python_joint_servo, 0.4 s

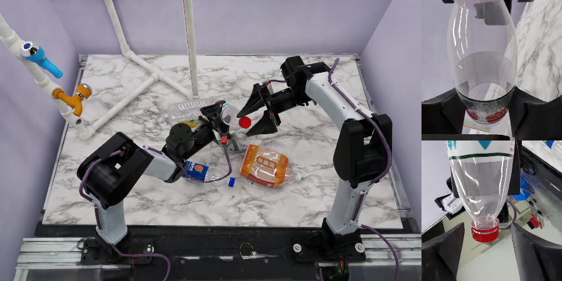R joints 14 110 93 -70 -69 31, 291 -63 238, -20 91 -35, -40 -41 -82, 62. L joints -40 106 39 73 13 55, 372 -14 178, 60 -79 9, -39 -40 -83, 49. Camera -168 40 957, 49 -1 -87, -1 -100 0
right.servo_j([0.242, 1.920, 1.630, -1.223, -1.203, 0.548])
right.gripper.move(0.062)
left.servo_j([-0.689, 1.852, 0.675, 1.274, 0.220, 0.957])
left.gripper.move(0.049)

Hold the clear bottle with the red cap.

right.servo_j([0.184, 1.874, 1.726, -1.365, -0.928, 0.670])
left.servo_j([-0.693, 1.801, 0.648, 1.121, 0.198, 0.883])
left.gripper.move(0.007)
